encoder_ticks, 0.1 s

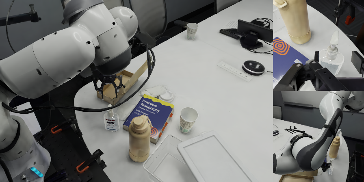R joints -24 66 58 -105 -62 71 10, 406 91 186, -43 -68 -60, -84 55 -1, 60. Camera 55 -498 888, 47 54 -70, 75 -66 0
1775,2795,2714,858,1340,2855,2159,60

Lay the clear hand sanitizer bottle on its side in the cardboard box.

1740,2823,2684,824,1312,2907,2181,60
